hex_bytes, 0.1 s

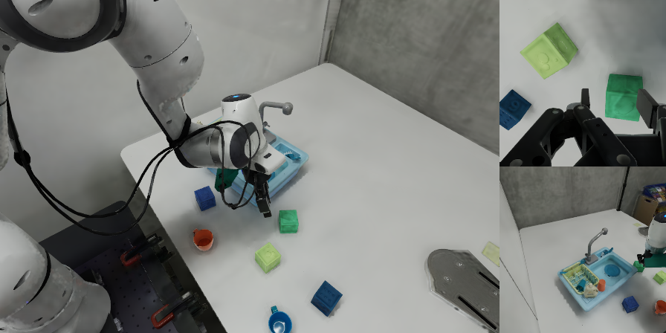R 50 701 467, 23 95 -23, 1 23 97, 52. Camera 828, 0 75 67, 100 0 0

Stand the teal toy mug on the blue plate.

7D675482F7E582289358D
